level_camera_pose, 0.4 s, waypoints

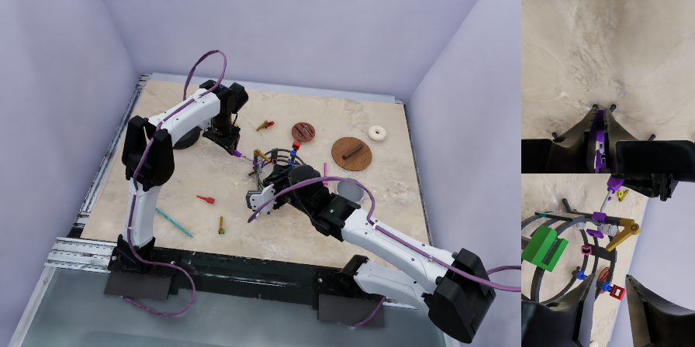R 59 686 368, -58 52 63, -18 -83 52, 31. L -84 778 504, -11 99 5, 47 1 88, 8. Camera 864, 2 88 47, 100 -2 0
R515672342442552563482417552031 L479694376489599505547501588008

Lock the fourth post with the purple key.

R515672342442552563482417552032 L480694376490599506546499589000
